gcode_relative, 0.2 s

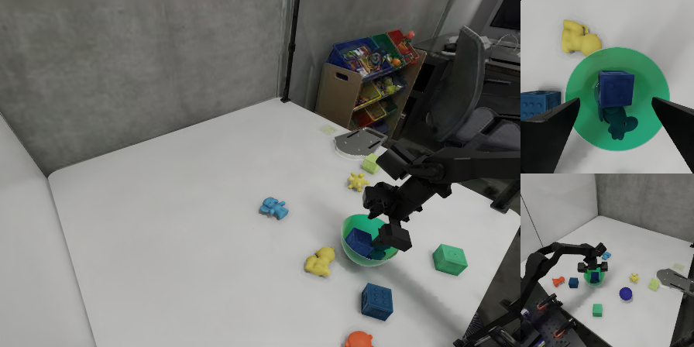R 506 -28 115, 23 17 -96, 58 -81 0, 85. Camera 397 470 644, 57 -51 -65, -65 -76 3

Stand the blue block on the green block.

G91 G1 X-0.6 Y-0.1 Z-1.3 A0.0 B0.0 C0.0 S84.4
